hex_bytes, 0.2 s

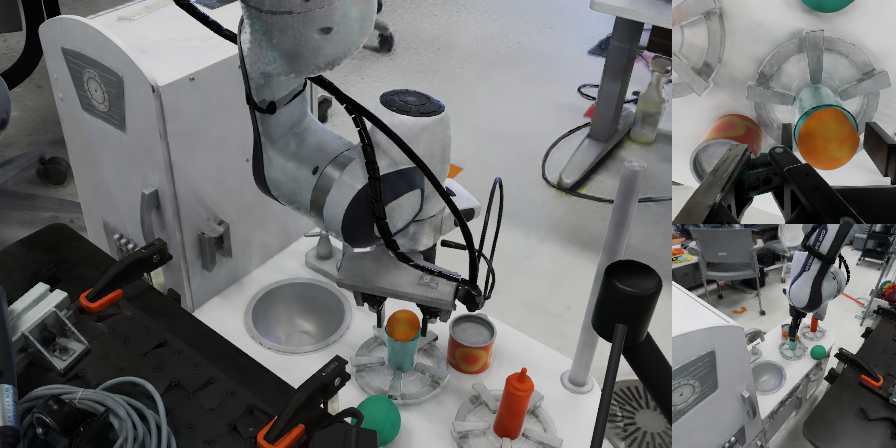R 90 714 725, 3 100 6, -96 1 28, 56. Camera 809, 0 60 80, 100 0 0

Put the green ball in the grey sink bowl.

80B8057F27F282581D5EE
